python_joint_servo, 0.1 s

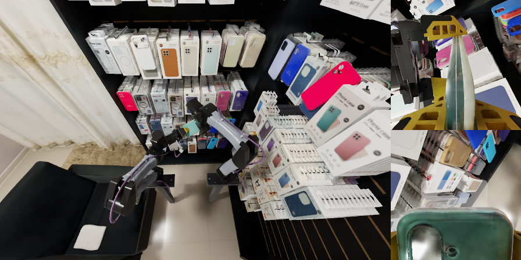R joints 38 79 83 -70 22 95, 275 -71 555, 53 -6 -85, -76 -49 -43, 81. L joints -21 42 14 30 38 113, 220 19 551, 52 -85 4, 37 19 -91, 14. Camera -256 -7 1181, 61 -3 -80, -4 -100 2
right.servo_j([0.669, 1.382, 1.455, -1.230, 0.385, 1.666])
right.gripper.move(0.081)
left.servo_j([-0.363, 0.731, 0.247, 0.531, 0.664, 1.970])
left.gripper.move(0.014)

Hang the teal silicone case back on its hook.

right.gripper.move(0.072)
left.servo_j([-0.363, 0.731, 0.247, 0.532, 0.662, 1.970])
left.gripper.move(0.009)
